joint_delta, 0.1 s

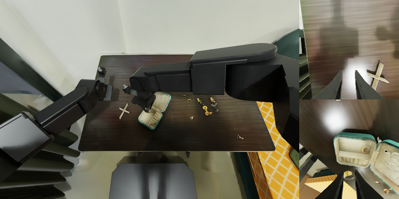R joints -61 3 104 -67 -81 -8 78, 481 32 96, -25 -14 -96, 85 -51 -15, 19. L joints 25 -34 -50 89 46 34 -59, 558 230 88, 37 -3 -93, -8 -100 0, 21. Torso joints 21. Base. Camera 221 24 637, 50 0 -87, 0 -100 0

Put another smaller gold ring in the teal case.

R500473534533463507471495 L500500500500500500500501 B500500500
